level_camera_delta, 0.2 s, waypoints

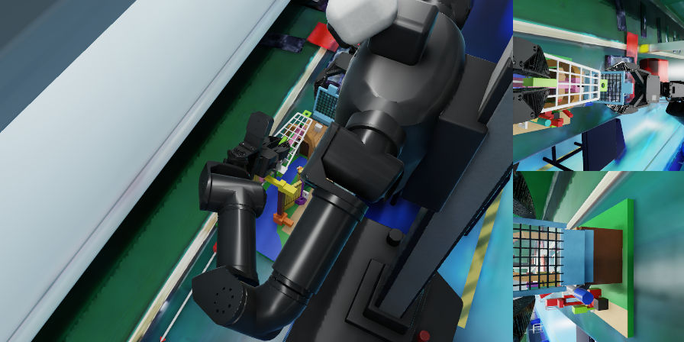R 210 1126 992, -49 50 -71, 82 0 -57, 84. L 69 1036 791, 49 50 72, 83 0 -56, 9. Camera 1265, 0 83 56, 100 0 0

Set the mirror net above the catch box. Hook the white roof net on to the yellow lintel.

R500504501500500500489 L500500500500500500491
